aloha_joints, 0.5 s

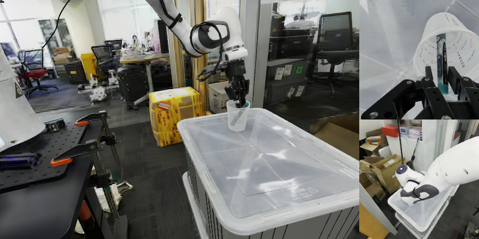R joints 34 63 -27 -84 16 143 68, 710 93 112, 10 -23 -97, 88 47 -2, 29. Camera 328 -520 386, 19 89 -42, 96 -25 -9
[0.587, 1.094, -0.480, -1.468, 0.284, 2.504, 1.190, 0.32]

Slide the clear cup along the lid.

[0.546, 1.148, -0.443, -1.404, 0.312, 2.512, 1.190, 0.32]
